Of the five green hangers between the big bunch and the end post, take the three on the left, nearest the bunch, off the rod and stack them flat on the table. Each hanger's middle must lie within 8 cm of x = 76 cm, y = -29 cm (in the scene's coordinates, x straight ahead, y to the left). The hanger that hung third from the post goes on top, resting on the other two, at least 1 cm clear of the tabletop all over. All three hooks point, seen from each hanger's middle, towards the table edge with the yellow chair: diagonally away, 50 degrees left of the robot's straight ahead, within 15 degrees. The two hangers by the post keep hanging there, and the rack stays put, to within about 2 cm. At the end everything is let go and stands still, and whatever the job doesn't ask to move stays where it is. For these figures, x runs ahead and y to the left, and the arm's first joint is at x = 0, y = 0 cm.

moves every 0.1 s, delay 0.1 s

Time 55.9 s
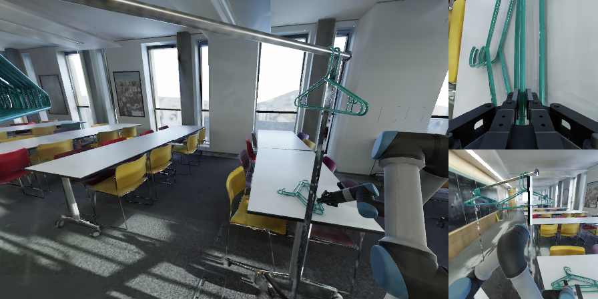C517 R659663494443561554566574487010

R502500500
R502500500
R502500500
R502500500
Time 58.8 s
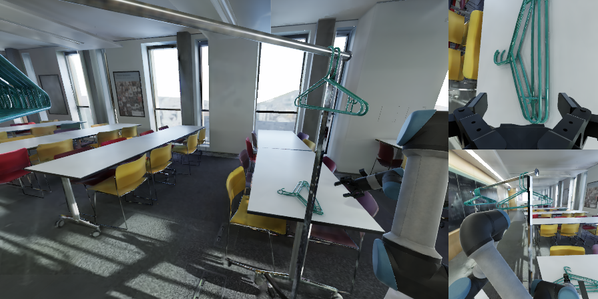C517 R676634479443561554566574487085

hold
hold
hold
hold
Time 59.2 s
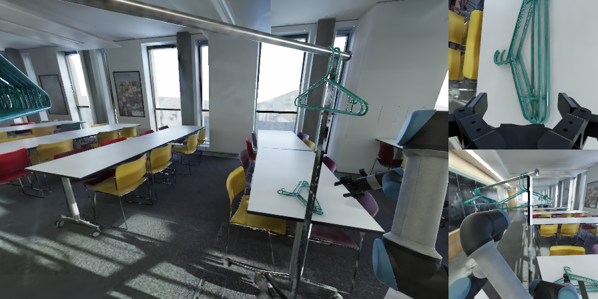C517 R676634479443561554566574487085

hold
hold
hold
hold
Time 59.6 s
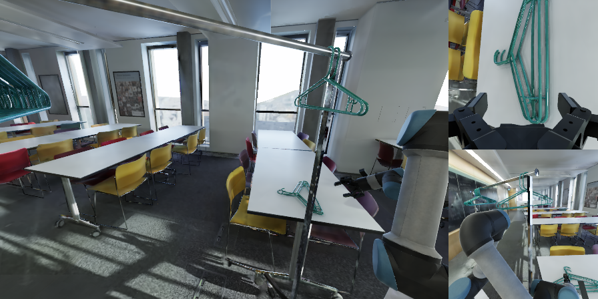C517 R676634479443561554566574487085

hold
hold
hold
hold
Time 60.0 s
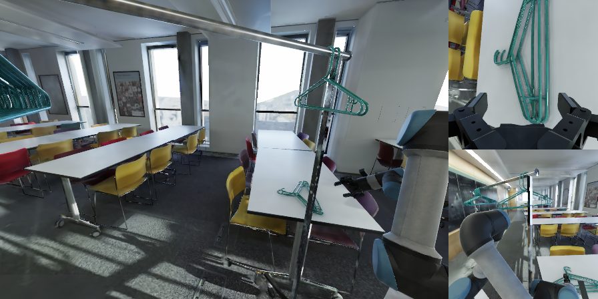C517 R676634479443561554566574487085

done
